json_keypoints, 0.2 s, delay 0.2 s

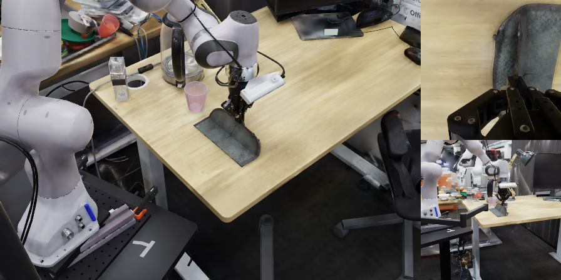R 502 -244 71, 1 -1 -100, -93 37 -1, 9. Camera -418 -669 976, 62 35 -70, 50 -87 0
{"arm": {"points": [501.3, -242.1, 191.4, 515.9, -248.8, 71.6, 489.1, -238.3, 71.2]}}

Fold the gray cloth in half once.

{"arm": {"points": [516.5, -250.8, 165.2, 528.2, -254.9, 45.5, 509.6, -247.6, 45.1]}}
